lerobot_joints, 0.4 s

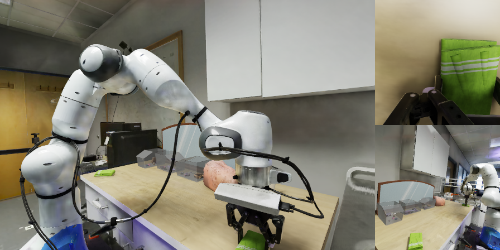R joints -31 21 -29 -117 13 135 -74, 309 -505 17, -1 0 -100, -11 99 1, 64. Camera -133 -703 352, 72 69 -4, 69 -72 -3
{"j1.pos": -30.5, "j2.pos": 20.8, "j3.pos": -29.2, "j4.pos": -116.8, "j5.pos": 13.4, "j6.pos": 134.5, "j7.pos": -74.0, "grip.pos": 73}

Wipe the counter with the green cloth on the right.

{"j1.pos": -29.7, "j2.pos": 19.1, "j3.pos": -29.9, "j4.pos": -117.4, "j5.pos": 11.6, "j6.pos": 132.7, "j7.pos": -73.2, "grip.pos": 100}
